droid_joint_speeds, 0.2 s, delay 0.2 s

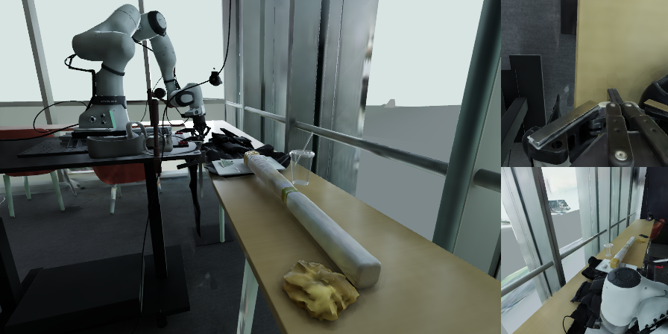R joints 65 52 -16 -117 36 168 105, 412 376 50, 11 -1 -99, 99 8 11, 0. Camera 258 -1316 372, 25 93 -28, 96 -26 0

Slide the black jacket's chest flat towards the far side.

[-0.04, 0.07, 0.03, 0.06, 0.00, 0.03, 0.00, 1.00]
